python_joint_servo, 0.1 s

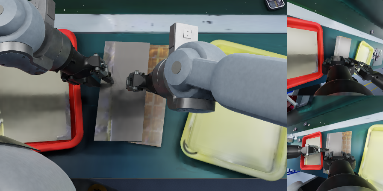R joints -125 -45 65 123 140 -13 21, 356 -82 80, 14 40 -91, 32 -89 -34, 43. L joints 9 -47 43 -124 -148 -13 -72, 341 -7 77, 18 -36 -91, 41 -82 41, 33. Camera 75 -192 841, 33 11 -94, 34 -94 1
right.servo_j([-2.186, -0.784, 1.136, 2.143, 2.445, -0.224, 0.367])
right.gripper.move(0.043)
left.servo_j([0.161, -0.822, 0.749, -2.167, -2.582, -0.220, -1.258])
left.gripper.move(0.033)

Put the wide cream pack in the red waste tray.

right.servo_j([-2.238, -0.859, 1.208, 2.149, 2.479, -0.210, 0.376])
right.gripper.move(0.042)
left.servo_j([0.203, -0.712, 0.725, -2.250, -2.586, -0.242, -1.207])
left.gripper.move(0.031)
